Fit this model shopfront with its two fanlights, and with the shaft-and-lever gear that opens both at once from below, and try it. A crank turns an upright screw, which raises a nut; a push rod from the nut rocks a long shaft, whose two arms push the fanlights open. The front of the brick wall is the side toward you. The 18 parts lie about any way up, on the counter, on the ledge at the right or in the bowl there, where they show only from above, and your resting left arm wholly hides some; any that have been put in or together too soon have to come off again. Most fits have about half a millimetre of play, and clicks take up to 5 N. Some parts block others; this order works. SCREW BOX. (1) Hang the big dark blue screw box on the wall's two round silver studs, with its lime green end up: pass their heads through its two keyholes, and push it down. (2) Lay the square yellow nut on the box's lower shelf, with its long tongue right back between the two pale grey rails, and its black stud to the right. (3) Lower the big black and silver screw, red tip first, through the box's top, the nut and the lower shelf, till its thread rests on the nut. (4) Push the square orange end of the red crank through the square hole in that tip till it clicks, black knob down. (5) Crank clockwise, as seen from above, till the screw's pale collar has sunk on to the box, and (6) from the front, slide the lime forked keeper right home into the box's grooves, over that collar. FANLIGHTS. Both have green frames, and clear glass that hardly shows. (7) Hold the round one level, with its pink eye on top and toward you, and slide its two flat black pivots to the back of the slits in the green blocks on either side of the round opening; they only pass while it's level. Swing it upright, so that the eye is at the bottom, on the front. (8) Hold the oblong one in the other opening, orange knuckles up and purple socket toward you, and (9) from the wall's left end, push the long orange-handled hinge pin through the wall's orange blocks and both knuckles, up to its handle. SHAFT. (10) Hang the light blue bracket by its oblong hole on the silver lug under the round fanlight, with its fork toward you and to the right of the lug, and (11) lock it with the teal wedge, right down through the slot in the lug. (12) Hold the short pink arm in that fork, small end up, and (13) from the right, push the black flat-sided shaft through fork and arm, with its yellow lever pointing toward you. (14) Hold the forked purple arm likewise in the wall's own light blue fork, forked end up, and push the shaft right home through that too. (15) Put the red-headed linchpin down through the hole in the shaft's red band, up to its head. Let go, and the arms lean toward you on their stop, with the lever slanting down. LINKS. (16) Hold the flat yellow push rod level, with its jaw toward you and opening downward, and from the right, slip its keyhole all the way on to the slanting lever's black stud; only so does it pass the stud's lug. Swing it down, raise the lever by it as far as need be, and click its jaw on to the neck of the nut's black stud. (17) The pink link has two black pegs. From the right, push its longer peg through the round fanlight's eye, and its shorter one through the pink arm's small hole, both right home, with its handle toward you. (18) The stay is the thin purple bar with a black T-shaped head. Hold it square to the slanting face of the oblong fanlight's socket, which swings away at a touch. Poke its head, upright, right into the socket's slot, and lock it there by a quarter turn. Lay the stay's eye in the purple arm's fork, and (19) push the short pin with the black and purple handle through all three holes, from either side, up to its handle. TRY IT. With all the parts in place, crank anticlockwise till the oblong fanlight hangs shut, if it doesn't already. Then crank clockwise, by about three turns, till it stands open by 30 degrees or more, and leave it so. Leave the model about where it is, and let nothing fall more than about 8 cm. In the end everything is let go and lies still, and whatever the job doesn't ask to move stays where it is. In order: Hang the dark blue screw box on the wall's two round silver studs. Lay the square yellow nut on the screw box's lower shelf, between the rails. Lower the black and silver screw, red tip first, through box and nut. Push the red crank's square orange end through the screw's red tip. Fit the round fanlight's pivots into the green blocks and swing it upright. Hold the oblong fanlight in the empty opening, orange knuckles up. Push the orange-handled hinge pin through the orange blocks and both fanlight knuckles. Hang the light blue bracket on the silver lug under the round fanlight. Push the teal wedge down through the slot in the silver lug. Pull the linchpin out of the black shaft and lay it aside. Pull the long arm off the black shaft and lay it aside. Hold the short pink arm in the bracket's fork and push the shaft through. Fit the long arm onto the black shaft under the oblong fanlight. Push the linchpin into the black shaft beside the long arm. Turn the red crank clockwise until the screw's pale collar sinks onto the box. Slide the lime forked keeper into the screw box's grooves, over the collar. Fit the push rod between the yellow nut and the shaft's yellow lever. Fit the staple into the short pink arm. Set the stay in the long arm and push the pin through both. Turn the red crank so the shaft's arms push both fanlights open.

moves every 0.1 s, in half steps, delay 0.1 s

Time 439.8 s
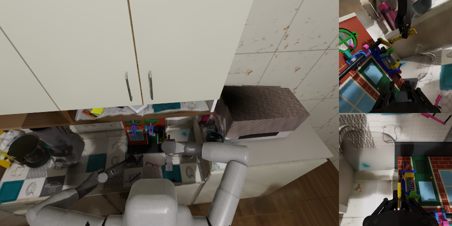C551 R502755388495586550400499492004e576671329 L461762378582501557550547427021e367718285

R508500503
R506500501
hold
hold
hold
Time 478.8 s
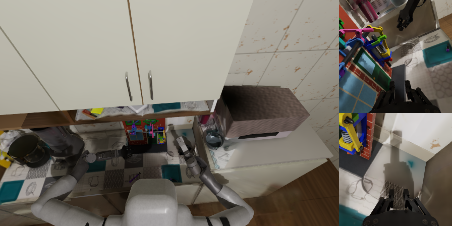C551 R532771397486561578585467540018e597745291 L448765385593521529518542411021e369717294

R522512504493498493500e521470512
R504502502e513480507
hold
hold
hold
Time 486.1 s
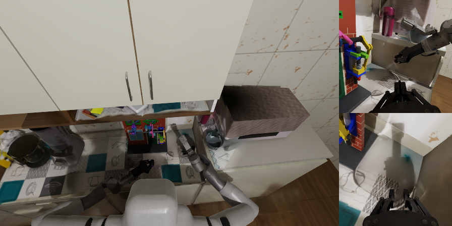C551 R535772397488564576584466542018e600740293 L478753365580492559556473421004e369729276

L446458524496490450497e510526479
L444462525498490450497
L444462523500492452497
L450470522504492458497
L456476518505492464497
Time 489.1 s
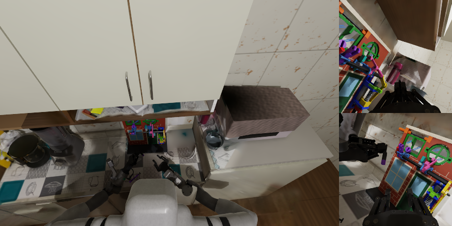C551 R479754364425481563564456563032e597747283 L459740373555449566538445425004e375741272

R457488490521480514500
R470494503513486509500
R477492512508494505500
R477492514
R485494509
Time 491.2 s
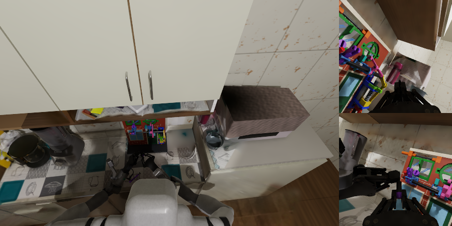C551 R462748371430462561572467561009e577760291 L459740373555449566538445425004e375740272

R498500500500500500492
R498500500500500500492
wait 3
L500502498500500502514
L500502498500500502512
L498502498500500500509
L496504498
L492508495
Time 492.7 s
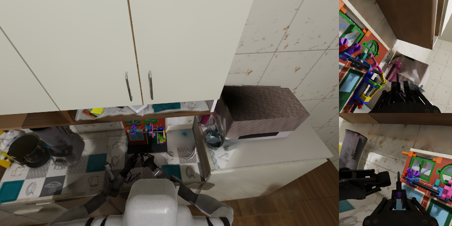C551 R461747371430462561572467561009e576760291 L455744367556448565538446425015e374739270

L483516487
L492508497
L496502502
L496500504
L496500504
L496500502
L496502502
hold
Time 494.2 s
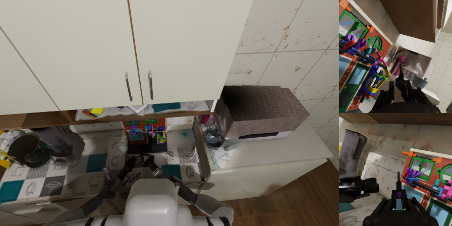C551 R462748371430462561572467561009e576760291 L452750365560455567545450426023e371734268

L468596477496496552500
L461604469496496552500
L455612460498496552500
L454614452496498550500
L456614446496498546500
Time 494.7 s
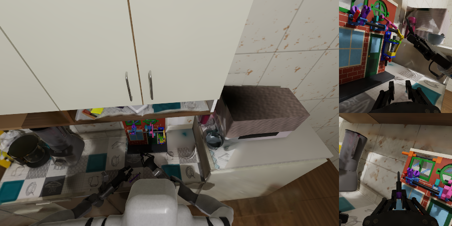C551 R462748371430462561572467561009e576760291 L442778357571491570567478429024e366723267

L461612444496500546500e498494480
L474598450497500540500e500498480
L483580460497500534500
L496558476496500518500
L499544492
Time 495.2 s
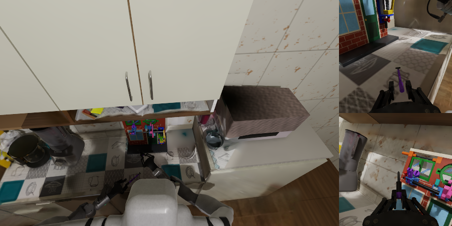C551 R462748371430462561572467561009e576760291 L436801346570515569570500429024e366722265

L502524498
L502508500
hold
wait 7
L504502500493498507500
L510504503487496515500
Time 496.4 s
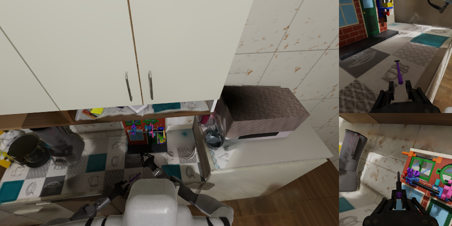C551 R462748371430462561572467561009e576760291 L436805346569519570571499430024e367723264

L514498503485496517500
L516496505485496515500
L515496509491500507500
L515496513
L515500517
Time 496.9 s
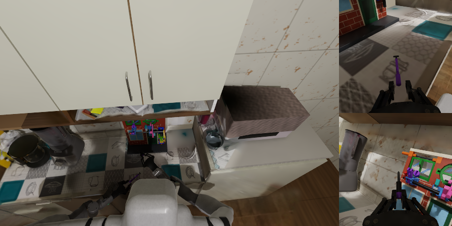C551 R462748371430462561572467561009e576760291 L440805348565533568572500431024e365718266

L515504517
L511504515502498500495
L507502513502498500495
L503500510500500500478
L501500508500500500480
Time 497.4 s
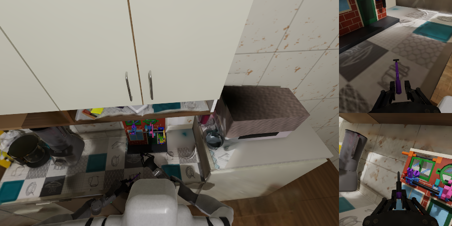C551 R462748371430462561572467561009e576760291 L442807350565533569573500431015e366722266

L499498506502498500491
L500498502500498500492
L500498502500500498491
hold
hold
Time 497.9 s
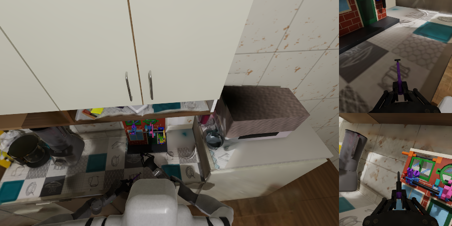C551 R462748371430462561572467561009e577759291 L442807351565532569573500431009e366723266

hold
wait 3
R490494503499494490492
R479490506496488480492
R473482512501480468492
R467484515504474458492
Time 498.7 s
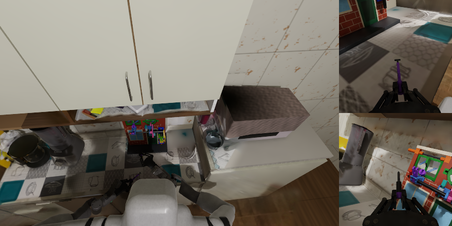C551 R458748372423472557563461567009e578757295 L442807351565532569573500431009e366723266

R473510538510470457492
R475536554515464459492
R472552574515468467492
R461544579516470477492
R465532563511478485492
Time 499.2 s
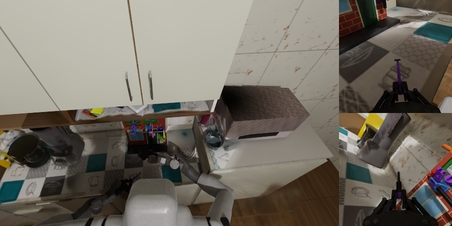C551 R449758384403499526520437575009e575746313 L442807351565532569573500431009e366723266

R474520550507486491492
R484508525502492496492
R493500509
hold
hold
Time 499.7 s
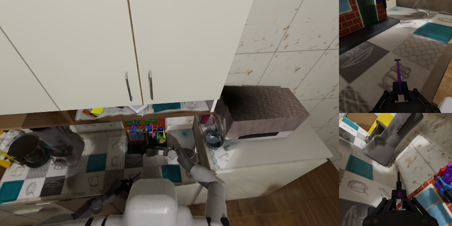C551 R446761390402503520513435575009e566743321 L442807351565532569573500431009e366721266

hold
L500482500
L500466500
L499456506499498508491
L499454510497494514491
L490438543496488526491
L478428572493482536491
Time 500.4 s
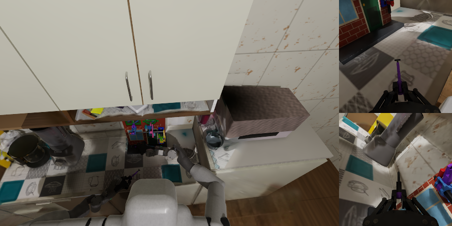C551 R445760390402503520513435575009e566743321 L441798354559539571576504435009e364713268

L472404588495484538491
L471396588495486538491
L469386584495488538491
L469380578495490538491
L476370576503492540491
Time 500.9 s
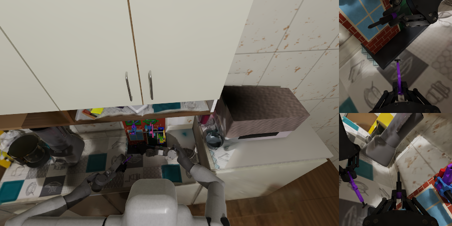C551 R445760390402503520513435575009e566743321 L430774376526565571579529445010e364706275

L486364573509494539491
L504362571521498540491
L516362570531502541491
L526380552531506543491
L520388546532506547491e503384583
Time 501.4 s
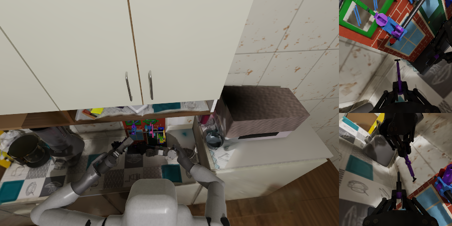C551 R445760390402503520513435575009e566743321 L428747390502560580565560453009e368719288

L516398529527504557491e513344579
L519400518525504566491e533312581
L532408501518504576491e574270593
L539414489511502585491e616250594
L537436485503500585491e647268587
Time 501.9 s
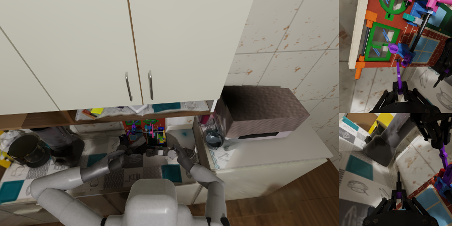C551 R445760390402503520513435575009e566743321 L439733393490549587539582458009e375693306

L537456489500498576491e671302567
L528478504500498550491e633376539
L518492520502500522491
L502510524499498506491
L498512528
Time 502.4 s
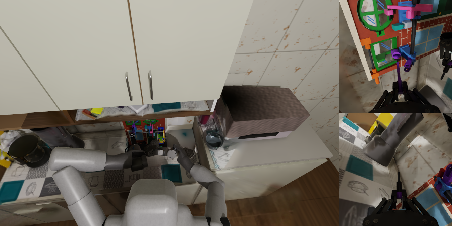C551 R445760390402503520513435575009e566743321 L447728394471542586503590457009e401661320

L497510516e512488499
L498504504e515480493
L498494502
hold
hold
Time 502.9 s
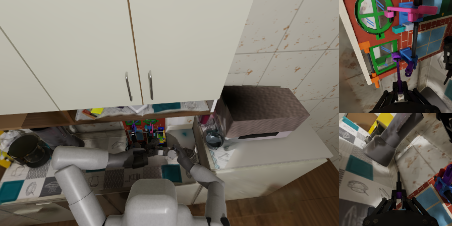C551 R445760390402503520513435575009e566743321 L447729396471543586503590456009e404660320

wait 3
L494500505
L489502509
L490506505e502490494
L496504500e509486493
L498496500
hold
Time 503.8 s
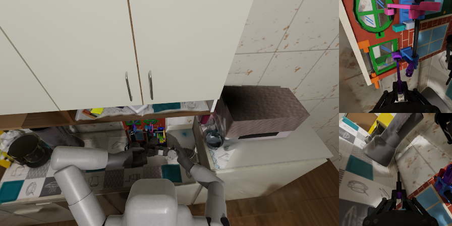C551 R445760390402503520513435575009e566743321 L445729397471542586503590456009e404658319

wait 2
L500502502
L500502504
L499504506e521476492
L499504506e529468488
L499496508
L499500506
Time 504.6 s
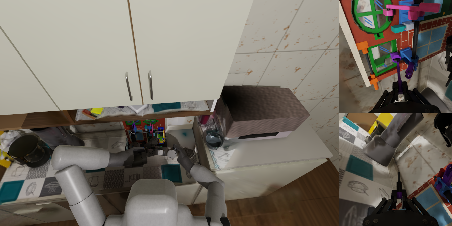C551 R445760390402503520513435575009e566743321 L446730398471543586503590456009e407655319

L499502506
L499502508e516486495
L499504508e518484496
L499500506
L499502506
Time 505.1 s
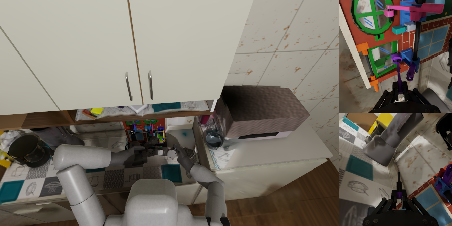C551 R445760390402503520513435575009e566743321 L445731400471543586503590456010e410654318

L499502506
L499502508
L501502508
L499502506
L498502506
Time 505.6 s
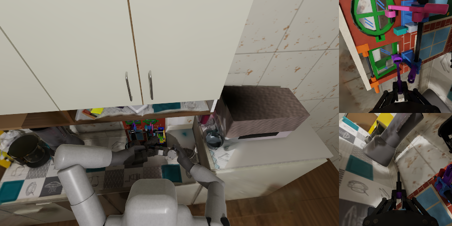C551 R445760390402503520513435575009e566743321 L445731401471542586503590457010e410654319

L498502504
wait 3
L500502500
L500502496498498498491
L501500494498496498491
L501500494498494498491
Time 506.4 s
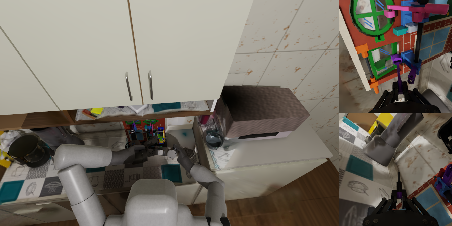C551 R445760390402503520513435575009e566743321 L445731401470543585504590456010e410654319

L502500498499490486491
L500500498502486474491
L500500498503484468491
L500500500501484468491
L500500502501484468491
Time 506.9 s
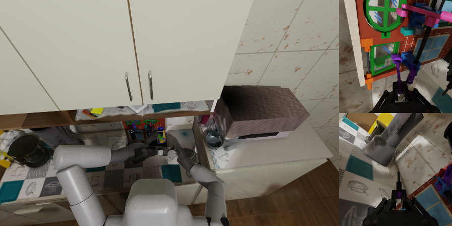C551 R445760390402503520513435575009e566743321 L446731401470548582526587458010e408654318

L500500502503484468491
L500500500503486470491
L500500500503486470491
L500500500501484468491e470520497
L500498500501484468491e470522497
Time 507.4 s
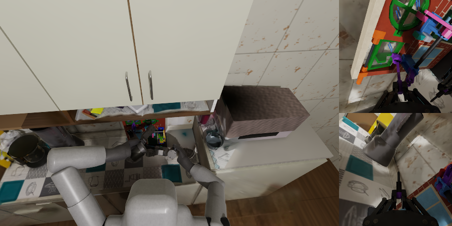C551 R445760390402503520513435575009e566743321 L446731401473555579555576465010e402657317

L500498500503484468491
L500500500503484468491
L500500500503484468491
L500498500503484468491
L500498500501484468491
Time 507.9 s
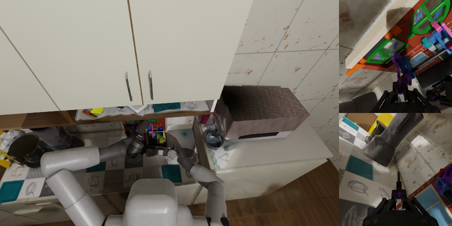C551 R445760390402503520513435575009e566743321 L446731401480561577581554478010e395662315

L500500500501484468491
L500500502503484468491
L500500500503484468491
L500500500503484470491
L498500498501486470491
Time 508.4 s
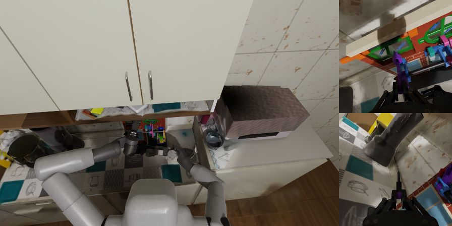C551 R445760390402503520513435575009e566743321 L446731401486564575595531490009e389666313

L498500498501486468491e469534491
L500500498503484468491e468540493
L500502498501484468491
L500502498501484468491
L500500496500490482491
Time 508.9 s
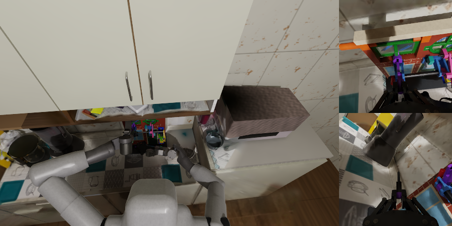C551 R445760390402503520513435575009e566743321 L446731401495566575600502504009e383673311

L499498492e492520499
L499498492e492520501
L501498492
L501500490502500500492
L501504490506500501492
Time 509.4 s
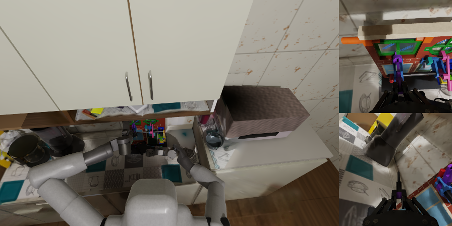C551 R445760390402503520513435575009e566743321 L446730400496566575600497507009e381676310

L501506492510498501492
L501508490510498501492
L501508488510500503491
L501508488508500503491e494518499
L501506490e494516501
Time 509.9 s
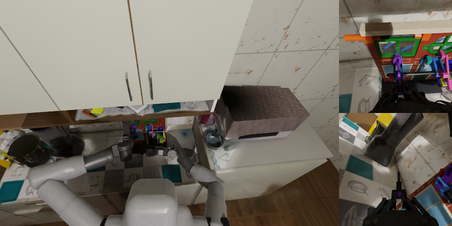C551 R445760390402503520513435575009e566743321 L446731398495558581600498508009e379678309

L501504494
hold
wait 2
L500500498502500504491
L502500498503502508491
L502500498501502506491
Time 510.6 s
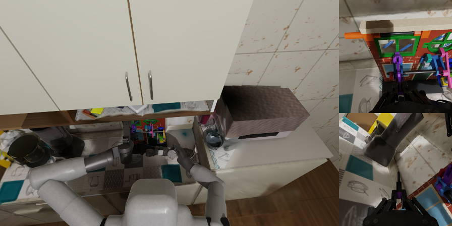C551 R445760390402503520513435575009e566743321 L446732397494557582600500507009e379679310

hold
hold
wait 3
L500502500504500500491
L500506498508500501491
L500510498510500501491
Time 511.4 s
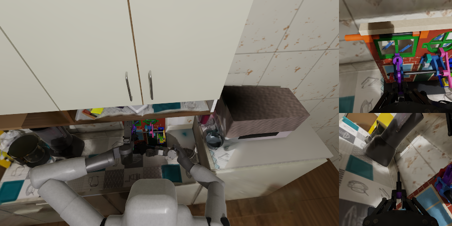C551 R445760390402503520513435575009e566743321 L446732397493555583600501507009e379679310

L500510498510500501491
L498510498510500501491
L498510498510500501491
L498510498508500501491e504490500
L500508498508500501491e506486502
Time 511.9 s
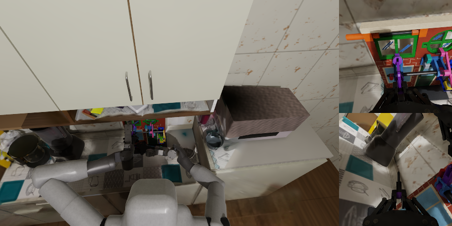C551 R445760390402503520513435575009e566743321 L446734396493547588600501507009e379681311

L500504498512500501491
L500506498512500501491
L498510498508500501491
L500510498508500501491
L500510498510500501491e511490509
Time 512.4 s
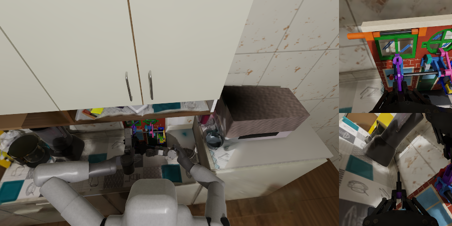C551 R445760390402503520513435575009e566743321 L446735396493539592600502507009e381680312

L502510498510500501491e513490511
L500508498510500503491
L500510498510500501491
L500508498
L500506498
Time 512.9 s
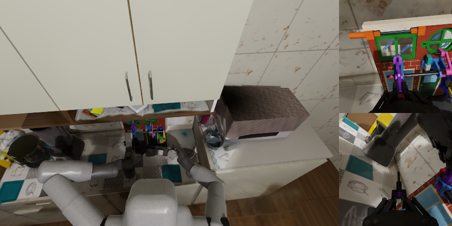C551 R445760390402503520513435575009e566743321 L446736396492531595600502508009e383680315

hold
hold
hold
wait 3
R500496502506508499492
R502492502512516497492
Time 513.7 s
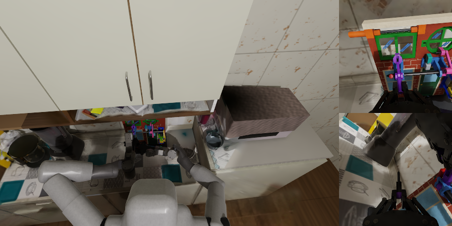C551 R445760391403503522515433573009e568743320 L446737396492531595600502508009e383680315

R514484497515526489492
R526476496515534483492
R537464493512530481492
R543464496504524478492
R546460502500520478492
